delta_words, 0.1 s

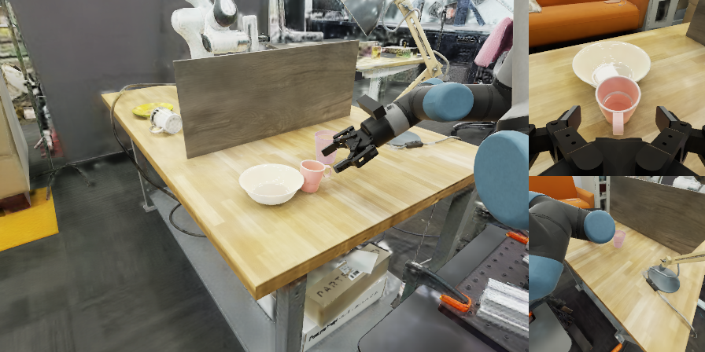R 159 362 717, -83 54 -13, -15 0 99, 85. Camera 441, -1 49 87, 100 2 0

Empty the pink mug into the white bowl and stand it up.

R left 16 down 12 near 3 tipaway 0 open 1
